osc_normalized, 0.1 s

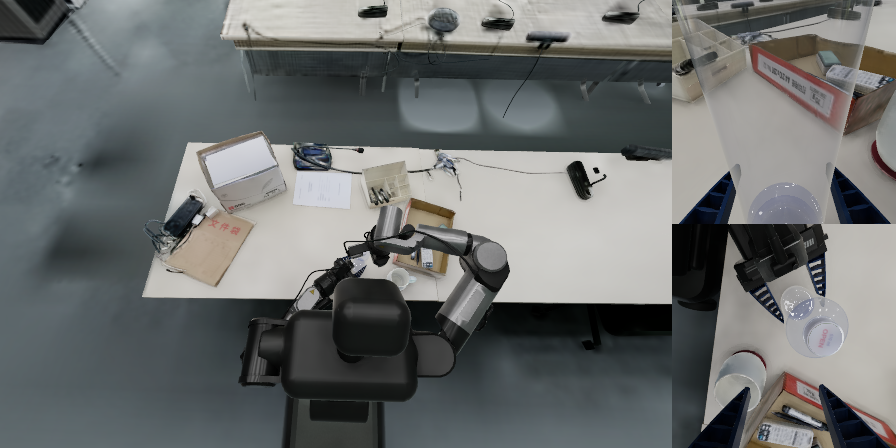R 328 -106 275, 2 1 -100, 96 29 2, 51. L 351 -64 90, 64 -73 -22, -75 -66 0, 62. Camera 13 44 1285, 39 0 -92, 4 -100 1

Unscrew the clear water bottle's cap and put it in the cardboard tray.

[0.037, 0.059, 0.021, -0.003, 0.010, -0.251, -0.02, 0.000, 0.000, 0.000, 0.000, 0.000, 0.000, 0.58]
